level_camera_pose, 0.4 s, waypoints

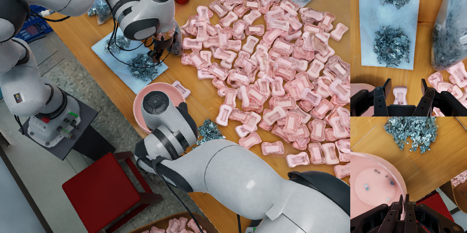R -47 1023 250, 1 100 1, 9 1 -100, 8. L -45 1004 564, -1 100 0, 68 1 74, 65. Camera 1125, 0 96 30, 100 0 0
R488756313501600501509501400008 L489751391499600500568501574065

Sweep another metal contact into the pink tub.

R488756312500600500509500400000 L489751391500600500568500574065
